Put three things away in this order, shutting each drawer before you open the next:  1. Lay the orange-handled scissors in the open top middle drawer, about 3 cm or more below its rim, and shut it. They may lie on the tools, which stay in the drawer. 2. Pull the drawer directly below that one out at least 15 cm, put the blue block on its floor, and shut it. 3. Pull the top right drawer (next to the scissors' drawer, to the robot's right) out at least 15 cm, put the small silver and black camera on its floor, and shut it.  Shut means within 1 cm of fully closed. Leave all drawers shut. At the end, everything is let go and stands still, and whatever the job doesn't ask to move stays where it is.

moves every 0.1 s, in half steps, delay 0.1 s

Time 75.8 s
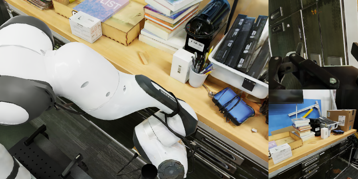C550 R537715380515569571558436550084e448582338

R505504503
R504504501
R504506499
R504506499
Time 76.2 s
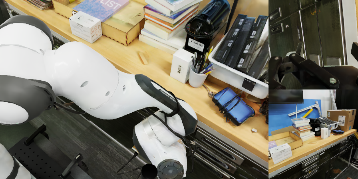C550 R538715380516569571558435550084e448582338

R504506499
R504506499
R504506499
R504506499
R504504499
R504504499
R506502500
R506500500
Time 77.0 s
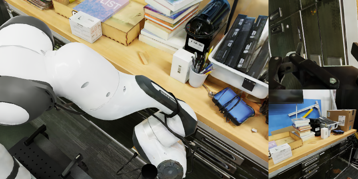C550 R538715380516569571558435550084e448583338

R506500500
R506500500
R504502499
hold
hold
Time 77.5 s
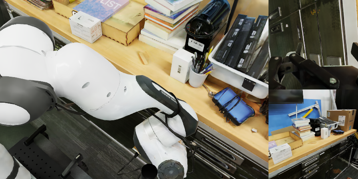C550 R538715380516569571558435550084e448583338

done
